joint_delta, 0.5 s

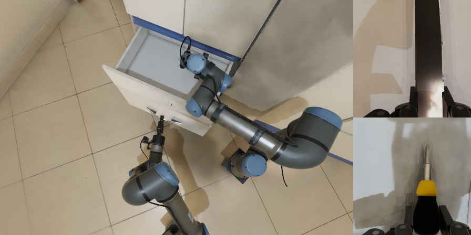R joints -82 -92 -97 -74 61 -14, 560 -491 376, 17 -48 -86, 30 -81 51, 27. L joints -105 -148 -108 76 52 -91, 560 -159 178, 60 -80 0, 0 0 100, 23. Camera 293 -14 1269, 18 -19 -97, -71 -70 0

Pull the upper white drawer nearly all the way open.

R503505502494502504514 L500500500500500500477
